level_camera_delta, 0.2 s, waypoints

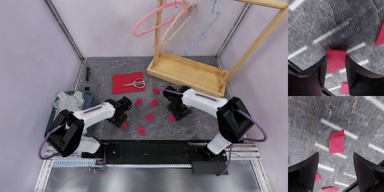R 167 804 321, 22 97 11, 49 -1 -87, 64. L -168 833 278, -22 97 13, 52 1 85, 34. Camera 857, -2 87 49, 100 3 0

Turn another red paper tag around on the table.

R501500500501500500501 L501499500500502499525
